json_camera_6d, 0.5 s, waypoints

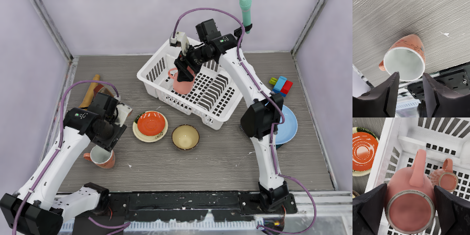R 22 -177 948, -72 15 68, 30 -82 49, 68. L -242 91 854, 0 20 98, 86 50 -10, 35. Camera 944, -2 -50 -87
{"right": {"position": [0.022, -0.177, 0.948], "rotation": [-0.630, -0.556, -0.542, 0.299, -0.818, 0.491], "gripper": 0.068}, "left": {"position": [-0.242, 0.091, 0.854], "rotation": [0.508, -0.844, 0.170, 0.861, 0.498, -0.101], "gripper": 0.035}}

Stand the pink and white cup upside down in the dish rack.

{"right": {"position": [0.018, -0.174, 0.957], "rotation": [-0.648, -0.547, -0.530, 0.300, -0.823, 0.483], "gripper": 0.028}, "left": {"position": [-0.236, 0.122, 0.844], "rotation": [0.524, -0.807, 0.270, 0.851, 0.485, -0.203], "gripper": 0.036}}
